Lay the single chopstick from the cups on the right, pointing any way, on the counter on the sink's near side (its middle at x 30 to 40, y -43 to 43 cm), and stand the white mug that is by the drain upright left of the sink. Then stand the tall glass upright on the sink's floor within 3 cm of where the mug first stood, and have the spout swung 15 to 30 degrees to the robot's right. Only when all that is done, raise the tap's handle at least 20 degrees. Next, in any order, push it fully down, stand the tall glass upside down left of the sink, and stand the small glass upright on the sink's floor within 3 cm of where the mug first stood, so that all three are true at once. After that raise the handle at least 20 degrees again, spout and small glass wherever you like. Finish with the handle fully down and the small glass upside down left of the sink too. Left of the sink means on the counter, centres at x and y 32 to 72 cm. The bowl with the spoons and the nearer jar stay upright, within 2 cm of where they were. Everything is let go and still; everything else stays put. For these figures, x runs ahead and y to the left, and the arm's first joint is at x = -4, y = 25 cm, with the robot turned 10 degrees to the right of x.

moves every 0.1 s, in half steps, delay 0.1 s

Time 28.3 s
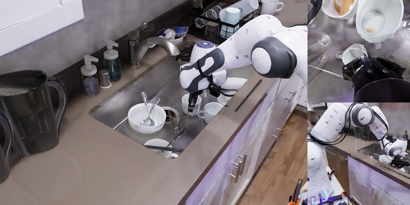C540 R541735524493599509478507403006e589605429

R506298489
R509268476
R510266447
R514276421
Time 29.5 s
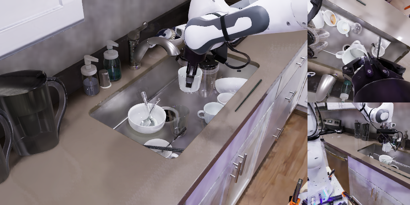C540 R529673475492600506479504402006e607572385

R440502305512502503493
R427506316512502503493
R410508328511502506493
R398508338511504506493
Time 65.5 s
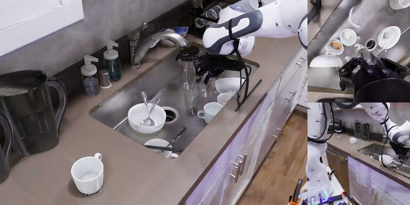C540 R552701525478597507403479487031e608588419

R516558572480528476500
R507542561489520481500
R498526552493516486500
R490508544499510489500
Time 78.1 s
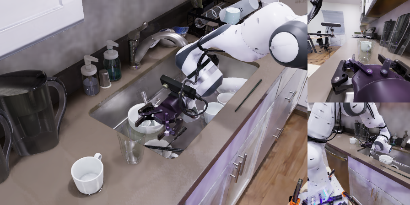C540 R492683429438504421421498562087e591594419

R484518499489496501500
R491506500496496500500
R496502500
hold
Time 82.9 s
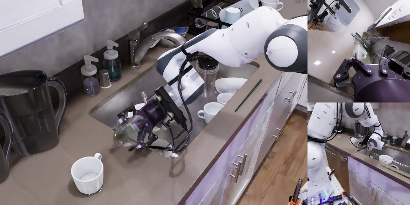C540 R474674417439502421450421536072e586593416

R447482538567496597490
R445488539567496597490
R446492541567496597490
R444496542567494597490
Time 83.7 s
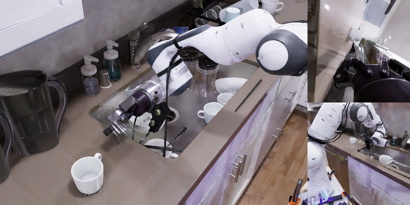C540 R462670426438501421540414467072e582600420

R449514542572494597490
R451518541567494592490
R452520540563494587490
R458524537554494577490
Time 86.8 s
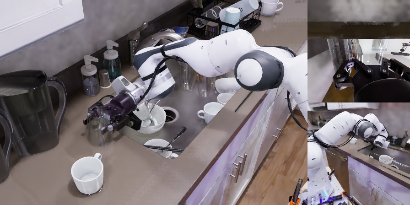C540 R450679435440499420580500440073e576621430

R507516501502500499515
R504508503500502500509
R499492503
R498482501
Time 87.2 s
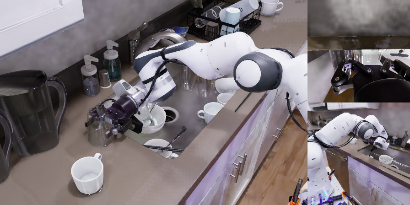C540 R451683435440500420580499440087e575622430

R498480501
R499482498
R500486496
R500490496
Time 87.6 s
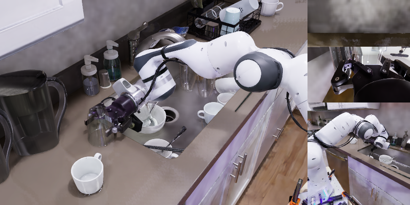C540 R451682436440500420580501440087e576622430

R499496494
R512500507
R524502524
R548504550502500495500
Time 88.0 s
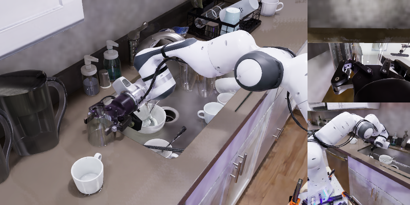C540 R451681436440500420580501440087e576621430

R568504574505498491500
R592512578518494472500
R605522574529492453500
R613530566540490439487
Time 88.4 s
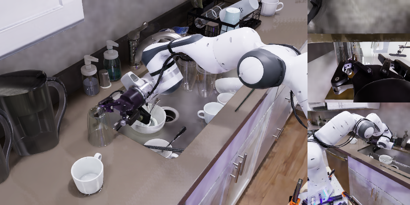C540 R459683446439507421579499439087e579619431

R618534558546492432487
R625544554547494430477
R627554553548498429486
R629560554547500431476
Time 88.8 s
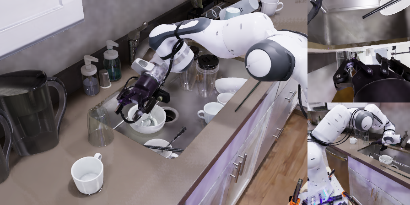C540 R478688458451546426579486440064e583608427

R633564557546502434486
R636566560544504438479
R640566563543504440486
R643566565542504443487
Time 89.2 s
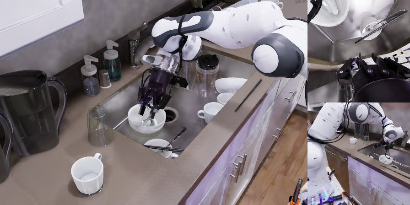C540 R495696467467571438574479436043e584600421

R645564569543504445494
R646562571542506447494
R644560572541506450500
R644558572538506454500
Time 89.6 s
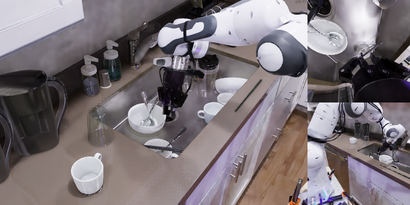C540 R516704479487589456566475429032e585595418

R643558574535504457500
R634554570531504461500
R624550566529504467500
R601544554523504474500
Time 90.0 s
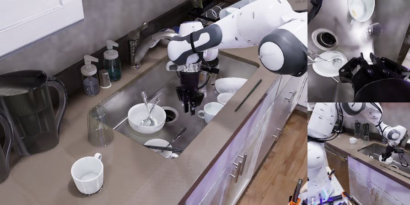C540 R537712491504596472559475424031e586594416

R584538547518502478500
R559530532513502485500
R542528524508500489500
R525522515505500491500
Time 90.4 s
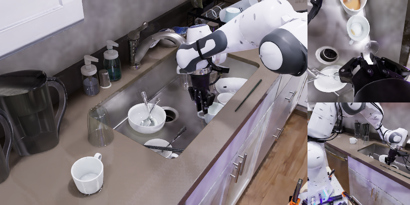C540 R551717498512597480556477421031e587593417

R514518511503500492500
R506516508504498494500
R504516509502498495500
R503514507502498495500
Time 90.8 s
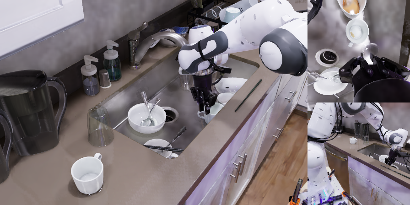C540 R552717498512597480556476420031e588593417

R503514507502498495500
R502514508
R499512507
R495508504
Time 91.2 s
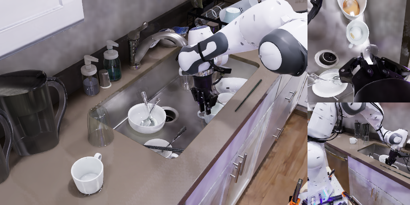C540 R553719499515597481556476421031e587594417

R494504505
R494498505
R495496504
R497496504
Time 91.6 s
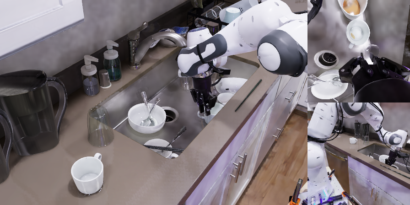C540 R552719499515597481556476421031e587595418

hold
hold
hold
hold
hold
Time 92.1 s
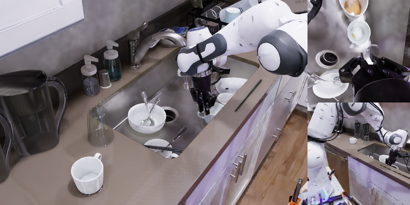C540 R552719500515597482556476421031e587595418

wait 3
R507518490
R510536484
R515562480
R516582477
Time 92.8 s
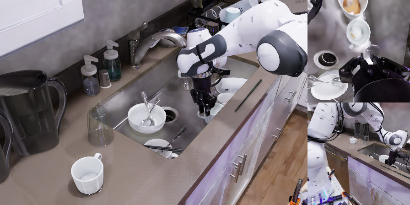C540 R553722498516597480556475421031e586596419

R514578482
R511566486
R507538490
R502518495
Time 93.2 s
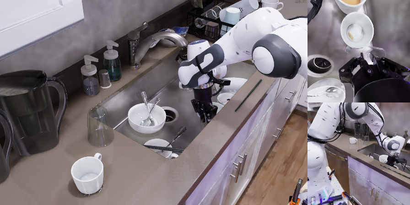C540 R555732496517596479555473421031e585599421

R500504496504500505468
R501500497504500505468
R501500497504500505472
R500500496504500503482
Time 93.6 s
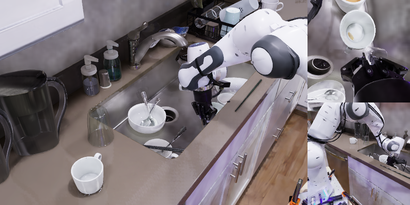C540 R555733497516597480556474421013e585599421

R501498493504500503492
R503500492502500504494
R501500493501500502494
R501502493500500500495
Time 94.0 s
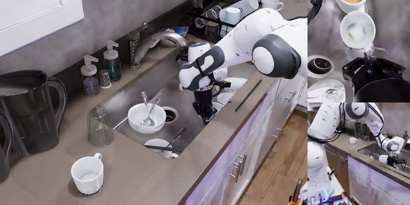C540 R555733497515597482556476421005e585599421

R501502493
R500502496
hold
hold
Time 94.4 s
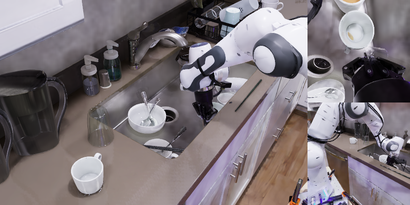C540 R555733496515597481556476421005e586597420

R497478499
R498454501
R496436502500510500495
R495418503500518500495
R494420505500544500495
R493430508501568502495
R492442517501592502495
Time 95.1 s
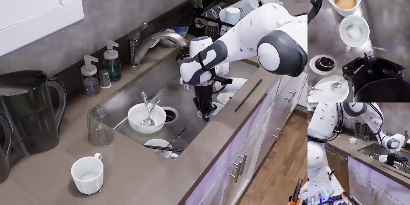C540 R554726496512597481546478414005e587595418

R493450523500608500495
R491452528500616500495
R488450532502618499495
R486448540502620499495
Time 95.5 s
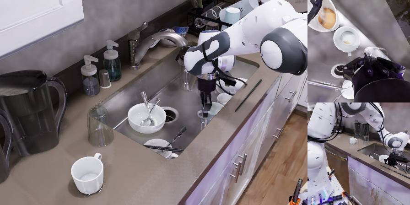C540 R552721499498598479489479403005e589593417

R484448545504620498495
R484450550505620497495
R483452552505620496495
R484456556505618496495
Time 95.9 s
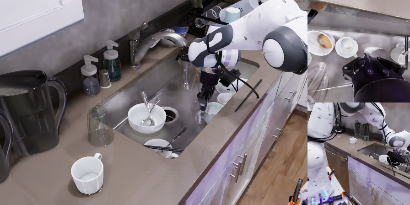C540 R551717505489598484440481422005e590592417

R486460560505618496495
R491468570505616496495
R493476580502614495495
R499502598502598495495
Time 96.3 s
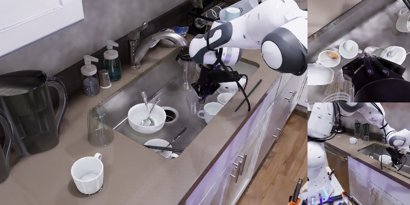C540 R550714513484599495404483477005e588593416

R502526616502582495495
R504556617503552496495
R503578611503528496495
R500580589503512496495
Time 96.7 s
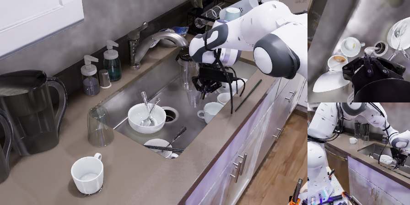C540 R553719525485599500402485510005e585599421

R495574569502506499495
R484554551
R479536541
R479518534
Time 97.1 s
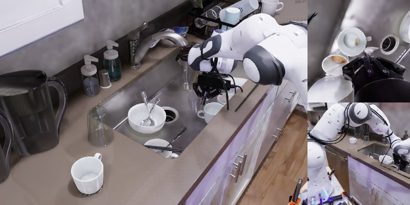C540 R555731530487599500402487512005e583607427

R479508530
R480504527
R481504526
R483500526
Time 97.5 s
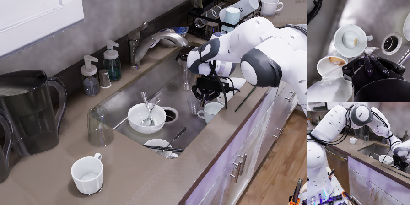C540 R554734530487599500402487513005e582610428

R483498526
R483494526
R483492526
R482492524
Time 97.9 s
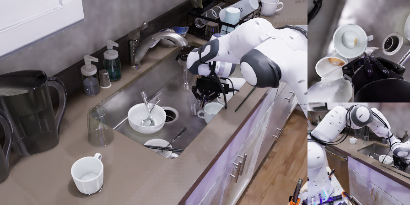C540 R554734530487599501402487513005e582611428

R482492524
R485494520
R489496514
R494498507
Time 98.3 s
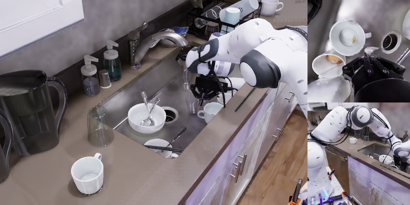C540 R552734533485599502402485512005e582612429

hold
R500498496
R500498496
R502498495
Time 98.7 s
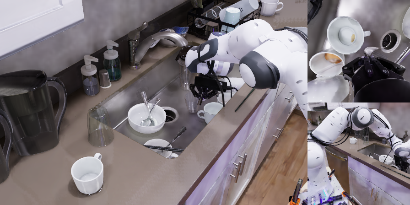C540 R552734534485599501402485512005e582612430

R500498496
R501498497
R501498497
R501498497
R501498497
R501498497
R501498497500500500527
R501498497500500500527
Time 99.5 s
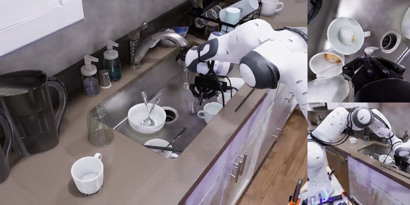C540 R552734534485599501402485512007e582612430

R501498497500500500524
R503498496500500500515
R503500496499500498506
R503500496
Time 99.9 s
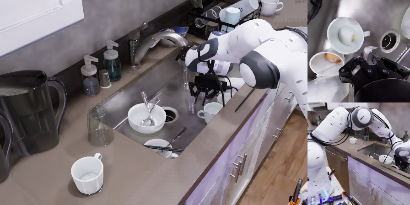C540 R552733534485599501402485512032e582612430

R503500496
R503500496
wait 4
R506482499
R508462498
R504424494503496501500
R499392489505494502500
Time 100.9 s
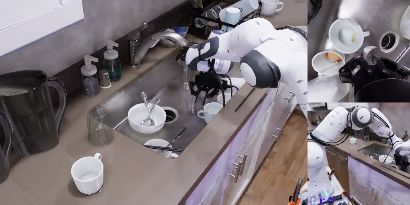C540 R552731534485599501402485512032e583610429

R481364474512484507500
R467346458521474512500
R454342444527466516500
R449344438534460517500
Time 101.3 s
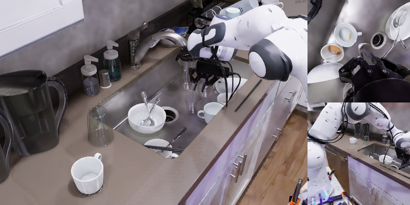C540 R548711533480598506402480504032e586600422

R446352437540456519506
R443358436542454518506
R443360440546454518508
R441360446550456516505
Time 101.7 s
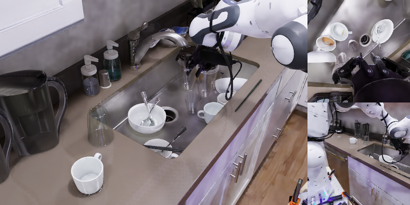C540 R538685526467592519407472477039e594584408

R437362455554456517507
R434362463556456516500
R432366477560456514505
R431368490561458513500
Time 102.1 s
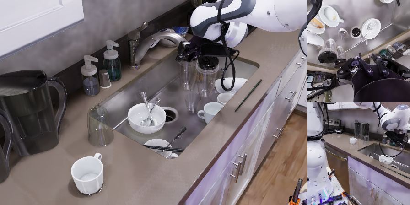C540 R527663520453582533417473451047e601577397

R427378514564462510500
R426386535565464507500
R426410559559470503500
R425426581554476501500
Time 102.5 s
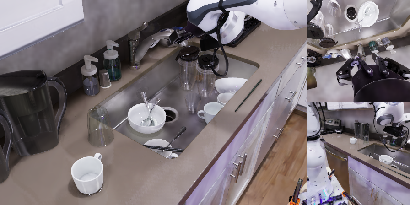C540 R515645521441567545430486430049e602575394

R431458598542484500500
R436486608530492499500
R447510598522496499500
R454520586515500499500
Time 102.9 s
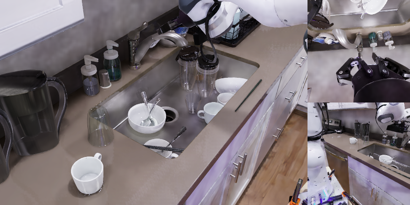C540 R507639529437560549436496423049e598577398

R469516565512502501500
R480508551509502500500
R489500538509502500500
R493496532509502500500
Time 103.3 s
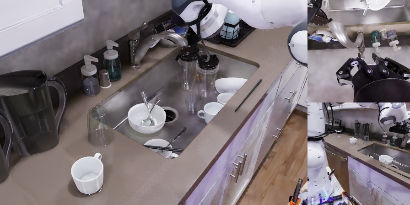C540 R503642533437560549437497423049e594581402

R496498529509502500500
R496500529509502500500
R497504526507502501500
R496504520
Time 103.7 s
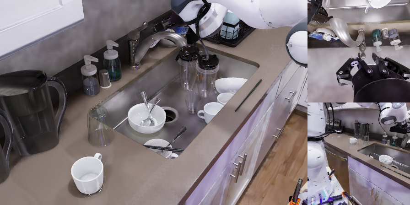C540 R503641536437558551436499423049e594582403

R496502511
R497500504
R499496498
R500496496
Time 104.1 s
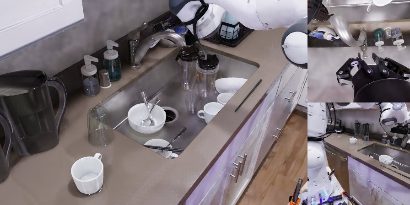C540 R502642538437557553436500423049e593583405

R502496495
R503498496
R504500494
R504500494
R502500495
R502500495
R502500495
R493508499499500498465
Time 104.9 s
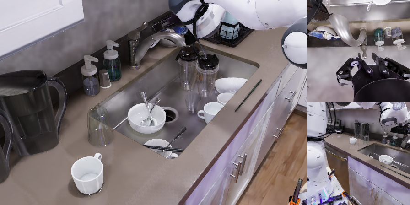C540 R502641538437557553436500423049e593583405

R482518504499500498465
R469528514499500498468
R460540528499500498478
R454542539500500500488
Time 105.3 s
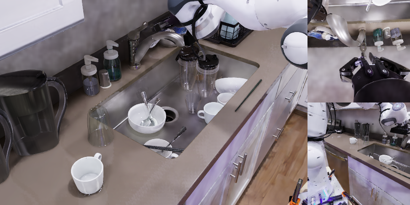C540 R501643537437557552436499423021e592584406

R453542546
R454526548
R458510546
R461494545504504503500
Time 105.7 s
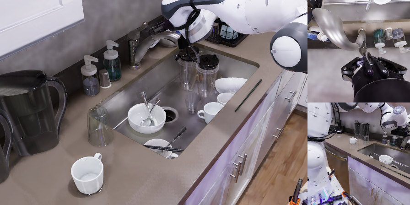C540 R495648541436558551437500422013e588588410

R463486539504504505500
R464484537504504505500
R462486538504504505500
R461484538504502505500
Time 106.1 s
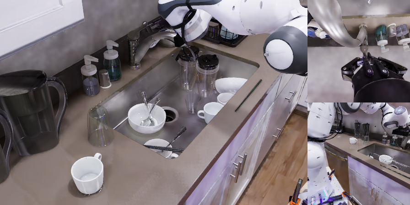C540 R493646544436556553437500423013e586591412

R456484538505502506500
R459488535503502505500
R463492530503502505500
R468496526
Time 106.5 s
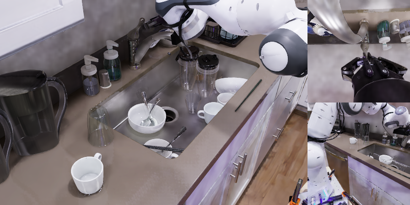C540 R490644547435553554437500423013e585593414

R474500519
R477502517
R478502515
R490486507502502504500
